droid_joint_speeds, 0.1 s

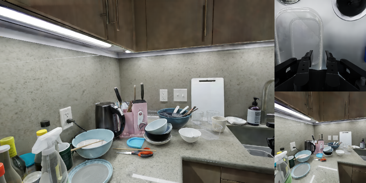R joints -259 -50 99 -136 -84 -25, 280 -571 -55, 10 8 -99, -80 -59 -13, 27. Camera 181 471 441, 80 -58 -15, -59 -81 -4

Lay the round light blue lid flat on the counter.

[0.02, -0.03, 0.01, 0.03, 0.00, 0.02, 0.68]
